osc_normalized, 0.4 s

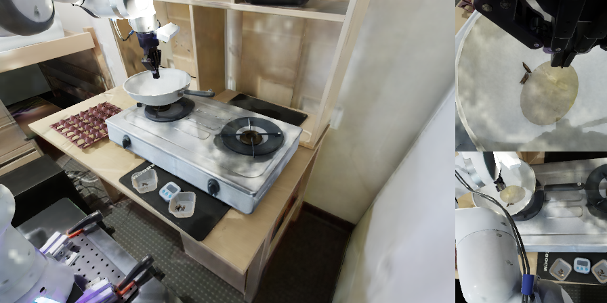R 668 299 251, 1 1 -100, 90 43 1, 7. Camera 101 -466 624, 61 44 -65, 58 -81 -1

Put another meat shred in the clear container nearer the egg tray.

[0.009, -0.001, 0.003, -0.015, 0.031, 0.013, 0.86]
